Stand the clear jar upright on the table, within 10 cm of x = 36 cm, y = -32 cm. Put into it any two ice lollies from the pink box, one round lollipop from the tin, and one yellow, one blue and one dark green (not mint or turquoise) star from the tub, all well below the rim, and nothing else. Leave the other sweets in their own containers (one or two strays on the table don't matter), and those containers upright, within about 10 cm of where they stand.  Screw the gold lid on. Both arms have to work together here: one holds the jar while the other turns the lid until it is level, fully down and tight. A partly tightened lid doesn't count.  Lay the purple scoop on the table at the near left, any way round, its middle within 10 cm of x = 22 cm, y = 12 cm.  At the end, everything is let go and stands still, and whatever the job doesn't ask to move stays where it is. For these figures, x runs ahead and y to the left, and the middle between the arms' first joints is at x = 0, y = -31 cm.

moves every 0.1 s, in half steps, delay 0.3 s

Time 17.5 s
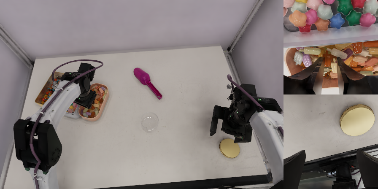C563 R590680294503600506594500465089 L435694338468594513534499594023

R491540489493490505500 L497514490
R492526495496492504500 L497514490496500500492
R492522495496494504500 L497514490496500500492
R491522491493494505500 L497514488494500499479
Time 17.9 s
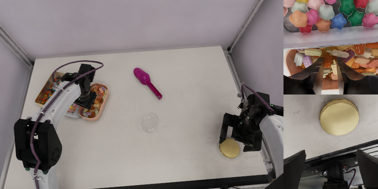C563 R594685290502600501593499464089 L435694337468594512534499594023

R489520489493496505500 L497514488494500501481
R489518489493496505500 L497514488494500501481
R491512493496496504500 L497514488494500501482
R494504497 L497492488494500501490
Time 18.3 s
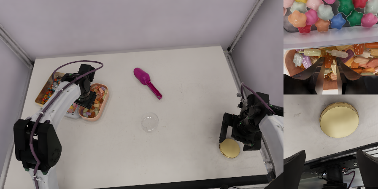C563 R594686290501600501594499466089 L435694337468594513534498594020

L497470488494500501490
L497444488494500501490
L497418490
L500408500
